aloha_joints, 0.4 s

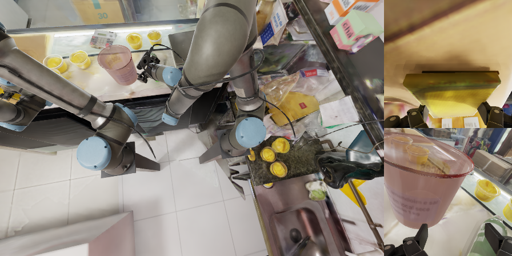R joints -26 -123 -130 38 68 -6, 475 141 85, 68 52 -52, 71 -63 30, 88. L joints -31 -128 -119 25 95 174, 440 828 25, 28 66 -70, -92 39 0, 73. Camera -116 4 751, 29 -12 -95, -15 -99 8
[-0.542, -2.242, -2.081, 0.436, 1.661, 3.039, 0.84, -0.451, -2.153, -2.264, 0.656, 1.191, -0.096, 1.00]

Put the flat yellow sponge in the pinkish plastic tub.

[-0.486, -2.106, -2.241, 0.583, 1.443, 3.113, 0.37, -0.451, -2.153, -2.264, 0.656, 1.191, -0.096, 1.00]
